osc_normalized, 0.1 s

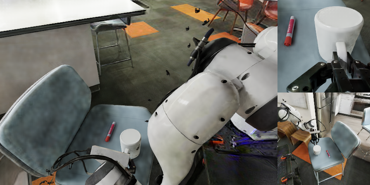R 513 173 70, -17 -80 -57, -98 17 5, 19. Camera 439 504 759, 6 -73 -68, -99 -12 3

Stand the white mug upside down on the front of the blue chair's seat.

[0.002, 0.008, -0.016, 0.000, 0.000, 0.000, 1.00]
